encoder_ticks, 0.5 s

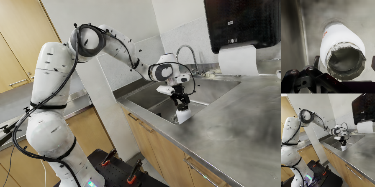R joints -9 33 -6 -106 6 140 5, 621 -168 227, 0 0 -100, 42 91 0, 88. Camera -63 -576 659, 66 69 -31, 60 -73 -33
1942,2428,1978,840,2115,3638,2103,88

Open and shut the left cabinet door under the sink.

1950,2393,1970,841,2105,3601,2114,84
